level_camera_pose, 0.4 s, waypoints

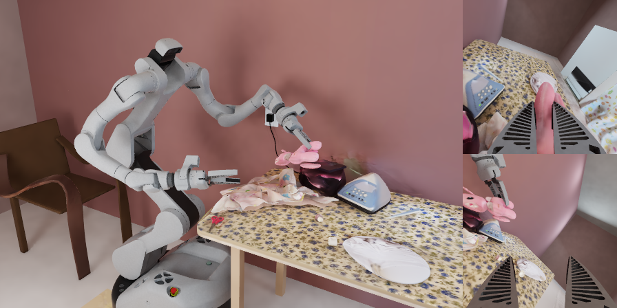R 18 641 1497, 99 -8 -8, -11 -64 -76, 104. L 350 599 1735, 47 47 -75, -61 -44 -66, 32. Base. Camera 887, 0 34 94, 100 0 0
R504660624599492492489436424104 L588650684547547425439456434032 B500500500

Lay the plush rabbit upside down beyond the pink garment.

R518661628597484519495413451096 L587651677543543421447441439000
